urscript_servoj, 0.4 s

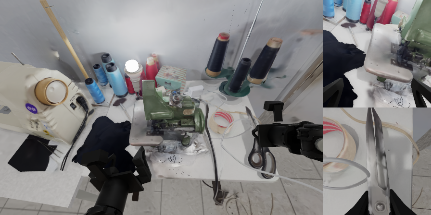R joints -72 -40 112 108 -117 2 -60, 530 -66 76, 56 4 -83, 6 -100 -1, 26. L joints -36 8 21 -131 35 32 1, 407 364 175, 92 0 -38, 12 -95 29, 89. Camera 269 240 565, 61 7 -79, 4 -100 -6
servoj([-1.2608, -0.6896, 1.9491, 1.8936, -2.0475, 0.0347, -1.0398]) # right
rq_move(182) # right
servoj([-0.6216, 0.1317, 0.3592, -2.2777, 0.6065, 0.5601, 0.0112]) # left
rq_move(2) # left

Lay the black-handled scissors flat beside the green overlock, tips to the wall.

servoj([-1.1980, -0.6587, 1.9091, 1.8023, -2.0788, -0.0040, -1.0360]) # right
rq_move(255) # right
